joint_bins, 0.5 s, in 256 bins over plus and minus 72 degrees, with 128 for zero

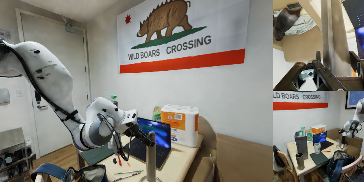R joints -10 23 -25 -124 -39 199 38, 643 -318 262, 67 -32 -67, 43 90 1, 54. Camera 211 -619 582, 75 66 -12, 66 -75 -2

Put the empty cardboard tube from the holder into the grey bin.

129 128 127 128 127 128 129 156
